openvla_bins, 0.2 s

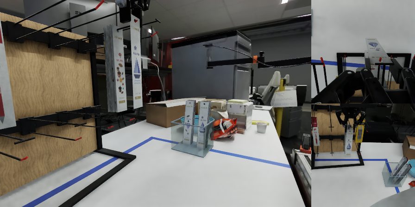R -49 -170 315, 3 99 13, -46 12 -88, 33. Camera 267, -2 -99 -13

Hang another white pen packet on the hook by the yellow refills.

120 133 133 128 128 128 2
